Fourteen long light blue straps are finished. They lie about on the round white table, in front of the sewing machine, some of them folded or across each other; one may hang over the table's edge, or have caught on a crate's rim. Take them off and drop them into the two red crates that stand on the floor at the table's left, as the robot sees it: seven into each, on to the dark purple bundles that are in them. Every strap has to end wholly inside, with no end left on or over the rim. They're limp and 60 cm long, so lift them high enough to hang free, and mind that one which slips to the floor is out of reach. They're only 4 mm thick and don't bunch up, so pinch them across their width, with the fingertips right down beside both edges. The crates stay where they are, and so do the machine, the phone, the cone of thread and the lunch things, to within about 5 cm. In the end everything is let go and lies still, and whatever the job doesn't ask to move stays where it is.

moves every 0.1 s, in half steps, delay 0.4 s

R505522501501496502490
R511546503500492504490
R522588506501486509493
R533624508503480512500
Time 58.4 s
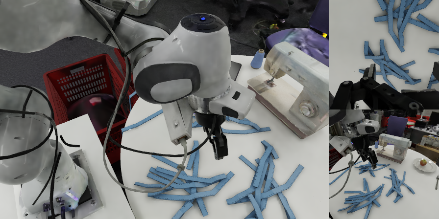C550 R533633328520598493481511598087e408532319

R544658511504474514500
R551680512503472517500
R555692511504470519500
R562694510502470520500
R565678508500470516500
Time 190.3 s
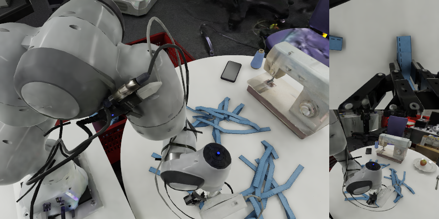C550 R532710315500600500408500461020e468550320

R488316542
R482306560
R478304569
R468320595
R461336616
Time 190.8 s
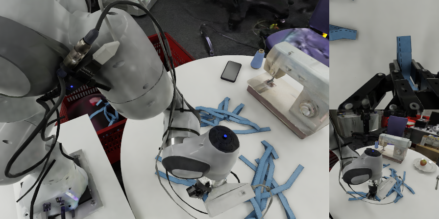C550 R533691316500600499408500460020e454541322

R455362640
R451382654
R449404665
R448418672
R454434662
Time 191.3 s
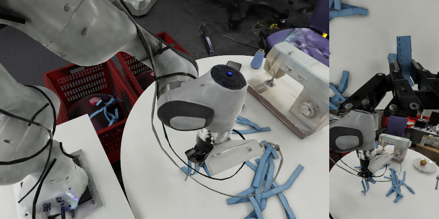C550 R529658331500600499408500460020e427532327

R459444652
R472456626
R480462604505504504490
R489470576505504504490
R495476559505502504490
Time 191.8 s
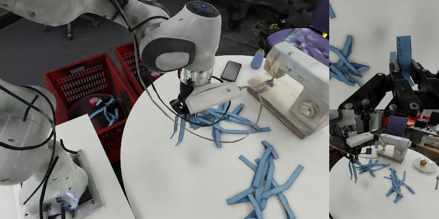C550 R519642361501600498408500460020e412532331

R501482541505502504490
R504486530505502504490
R505488525505500504490
R505488525505500504490
R505488525505500504490
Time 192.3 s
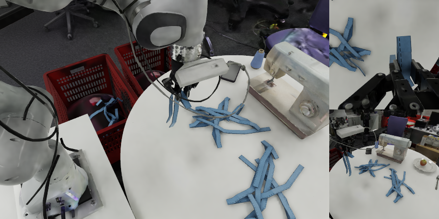C550 R514638375502600498408501461020e409532332

R506490522505500504490
R507496517
R505500509
R502504503
hold
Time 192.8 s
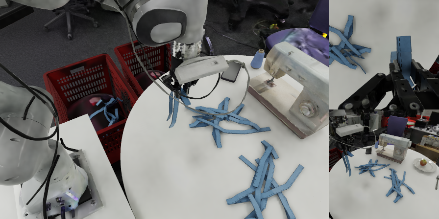C550 R514636377501600499408500461020e409532332

hold
hold
hold
hold
hold
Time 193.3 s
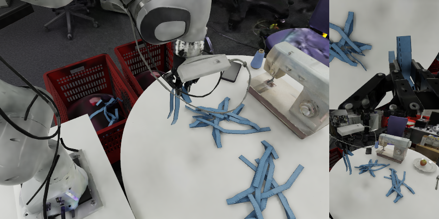C550 R515637379499600500408499461020e411532333

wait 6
R486498515
R471498533
R444500566499498503490
R421502591497500506490
R400502614495500508490
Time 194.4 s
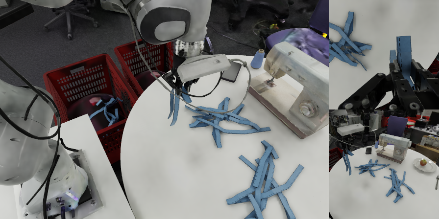C550 R515636379499600500408499461020e411532333

R391502627495500508490
R388498633496502509490
R390498637496502509490
R391498638497502511490
R393502642497502511490
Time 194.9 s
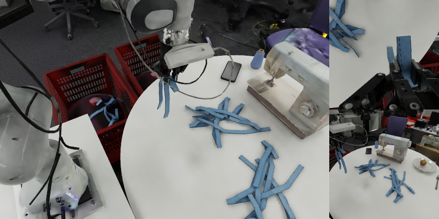C550 R503636394496600500409497458020e409532333

R395506645498502513490
R397508649497502515490
R397510652497502515490
R395512653496502516490
R396520650495502515490
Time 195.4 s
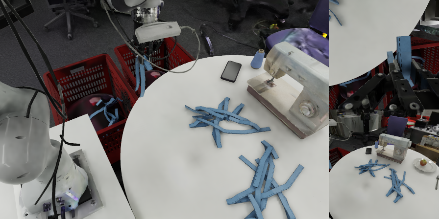C550 R479635420493600498410493456020e409533336

R394530646495502515490
R391544641495502515490
R390556639495502515490
R388574633496502514490
R384586631499502514490
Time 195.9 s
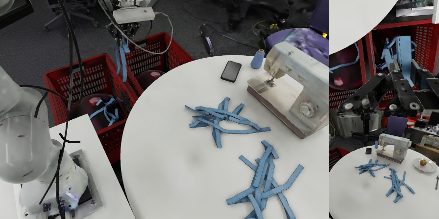C550 R456636446486599497412487455020e420534343

R382602618499502514490
R381614610498502513490
R385626596498502513490
R387636588497502511490
R389644575499502510490
